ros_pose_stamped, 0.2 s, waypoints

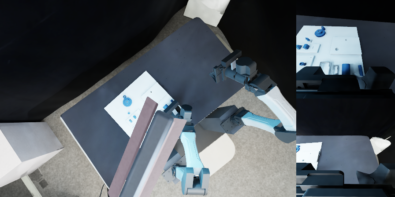R 332 -256 231, 74 -2 -67, -2 -100 0, 74. L 320 57 43, 73 5 -69, 9 -100 2, 49. Camera 355 200 1075, 10 -8 -99, -62 -78 0
right_pose: {position: {x: 0.3322, y: -0.2555, z: 0.2313}, orientation: {x: 0.915, y: -0.011, z: 0.404, w: 0.006}}
right_gripper: {position: 0.0740}
left_pose: {position: {x: 0.3195, y: 0.0567, z: 0.0432}, orientation: {x: -0.917, y: -0.044, z: -0.395, w: 0.007}}
left_gripper: {position: 0.0490}

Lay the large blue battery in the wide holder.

right_pose: {position: {x: 0.3322, y: -0.2554, z: 0.2312}, orientation: {x: 0.915, y: -0.011, z: 0.403, w: 0.006}}
left_pose: {position: {x: 0.3254, y: 0.0557, z: 0.0369}, orientation: {x: -0.920, y: -0.045, z: -0.388, w: 0.013}}
